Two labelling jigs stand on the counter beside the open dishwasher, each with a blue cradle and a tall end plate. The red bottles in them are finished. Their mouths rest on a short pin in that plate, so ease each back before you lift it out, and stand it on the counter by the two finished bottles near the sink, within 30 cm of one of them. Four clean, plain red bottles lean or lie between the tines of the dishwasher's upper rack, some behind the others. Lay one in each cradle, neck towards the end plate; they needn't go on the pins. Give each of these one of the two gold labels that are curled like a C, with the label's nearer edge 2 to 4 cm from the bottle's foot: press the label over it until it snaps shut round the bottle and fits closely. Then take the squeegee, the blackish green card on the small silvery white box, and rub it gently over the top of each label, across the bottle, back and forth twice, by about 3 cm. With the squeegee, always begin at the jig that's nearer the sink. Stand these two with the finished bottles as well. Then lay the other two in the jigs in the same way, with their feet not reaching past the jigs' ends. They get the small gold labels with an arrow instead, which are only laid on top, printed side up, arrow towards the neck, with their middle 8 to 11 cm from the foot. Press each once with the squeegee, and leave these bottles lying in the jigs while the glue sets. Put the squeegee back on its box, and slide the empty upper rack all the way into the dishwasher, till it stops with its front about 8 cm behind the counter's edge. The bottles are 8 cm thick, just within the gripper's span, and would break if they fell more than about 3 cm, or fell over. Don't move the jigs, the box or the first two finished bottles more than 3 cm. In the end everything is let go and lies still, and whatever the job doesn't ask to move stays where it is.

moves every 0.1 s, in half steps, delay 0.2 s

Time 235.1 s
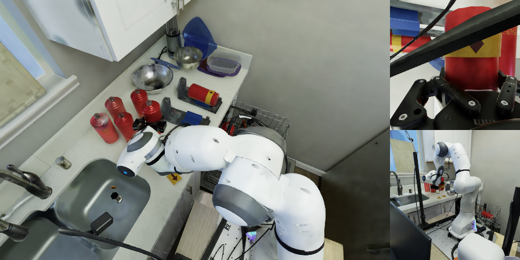C556 R453682399514529595401502514081e531595290

R497520514511496498490
R496518511510496497490
R497514509510496497490
R497512508510496497490
R495508507508496496490
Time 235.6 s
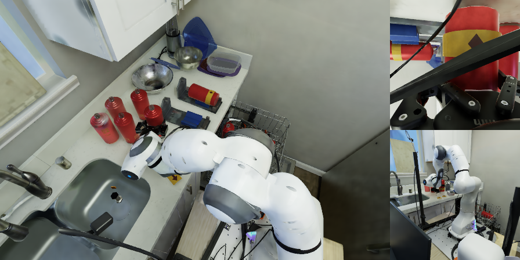C556 R454690401514526595401500515081e527600292

R498506506508496496490
R499506504508496496490
R499508504508496496490
R499506502508496496490
R499502502508496496490
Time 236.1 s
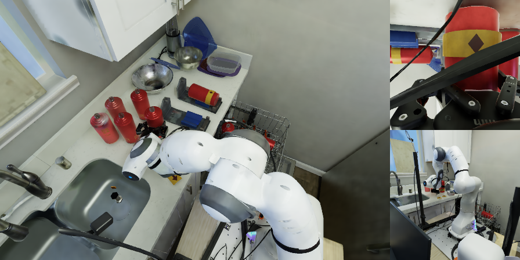C556 R453693402514526596401500515081e525601293

R499496502508496496490
R499492502508496496490
R501492503508496496490
R502494501508498496490
R504496500
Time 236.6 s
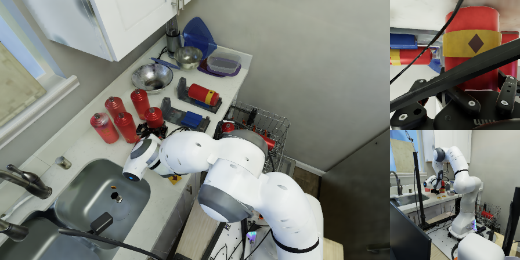C556 R453695402514525596401500514081e524603293

R503498497
R502498494
R502498494
R502498494
R503498497
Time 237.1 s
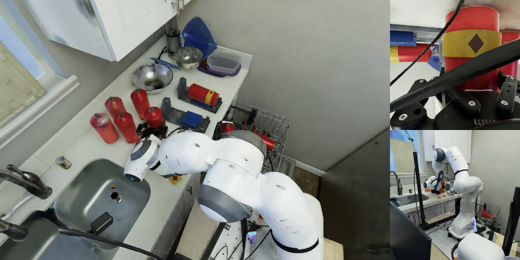C556 R453694402514522597401501514081e524603293

R505500498
R504500500
R504500500
hold
hold
hold
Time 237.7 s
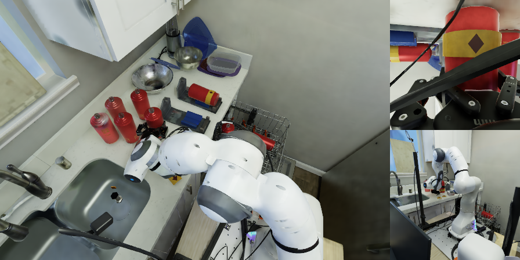C556 R453694402514521597401501514081e524603293

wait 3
R501496498498500499514
R501496498498500499507
R501498498498500499507
hold
R499512478
R500514460495498496500
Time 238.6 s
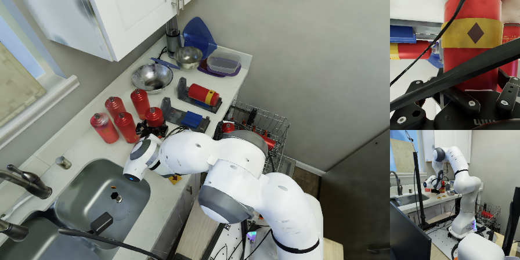C556 R453691403514520597401499514088e524602292

R497492445
R499468440
R499424444
R502390449494502498500
R507366453492502497500
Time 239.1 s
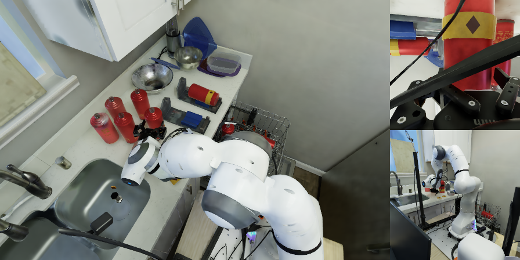C556 R451687397512519597401500512088e527599289

R510358457492502497500
R512408466492502497500
R513460475492502497500
R510504485492502497500
R508526490493502495500
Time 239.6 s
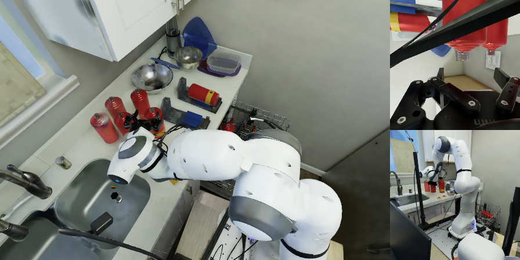C556 R450660391512519597401499512088e537589284

R503530492493502495500
R500526494492502497500
R497520497494502498500
R496512500
R496508505
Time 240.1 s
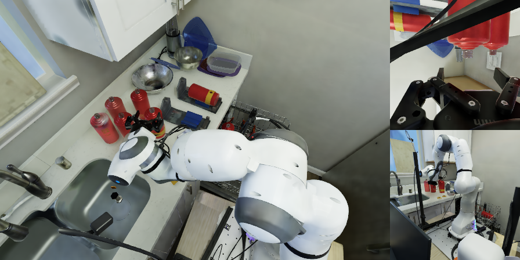C556 R452661389512521597401500513088e539587283

R497506508
R497502508
R495500507
R492498504
R492498504
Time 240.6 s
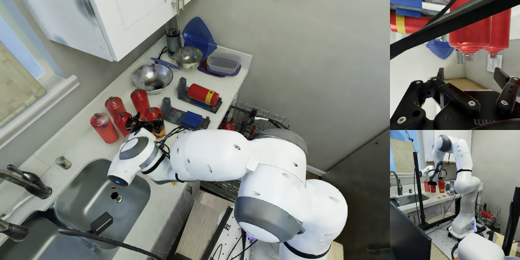C556 R452663388513522597401501513088e539588283

R493498502
hold
hold
hold
hold
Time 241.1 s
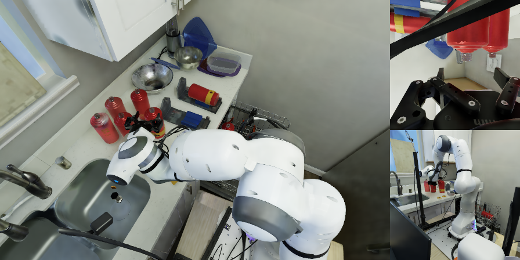C556 R451662389513522597401501513088e539588284

hold
R520490520490504492500
R538478542481506487500
R544472555478506483500
R549464563474504484500
R551462564470502483500
R547464558471500485500
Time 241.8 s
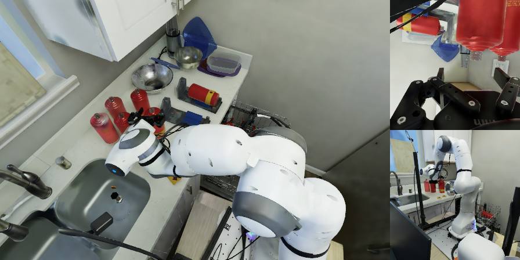C556 R456661394520528594402509518088e540588285

R549462559470500483500
R550464561468500482500
R546470555472498483500
R548476560470494484500
R551482564468492484500
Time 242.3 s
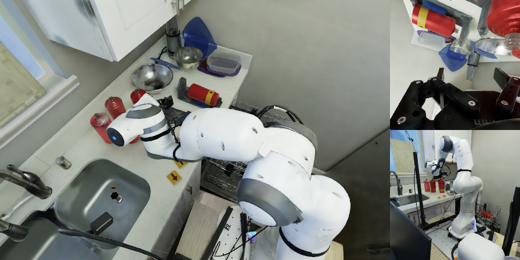C556 R467655406528542586405525519088e543587289

R548488556471490485500
R550494561469486486500
R552504562465480485500
R539506551472482490500
R538508548476482491500
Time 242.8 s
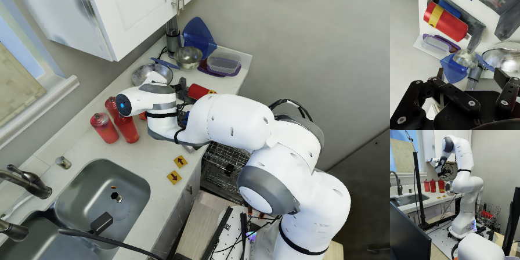C556 R477653417532556577408539509088e546587293

R533512544477480492500
R533520542474478490500
R536524547473476492500
R539530551471474491500
R539534551470472493500
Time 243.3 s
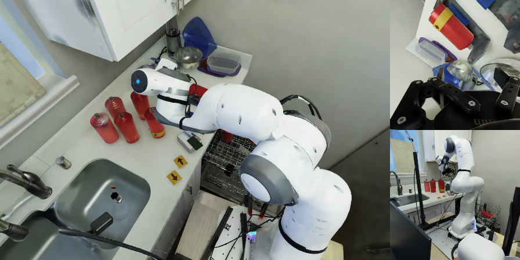C556 R486655425528567568412546491088e549587297

R539538551470470493500
R537540550470468495500
R538544548468466495500
R538548548467464496500
R537550550467462496500
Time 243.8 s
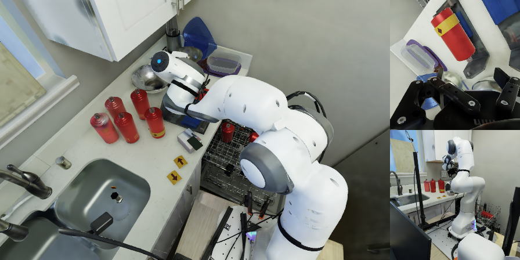C556 R495662432522580556418546466088e552589302

R538550553467462496500
R538550553467464496500
R541550551468464495500
R538548546468468495500
R533542542470472493500
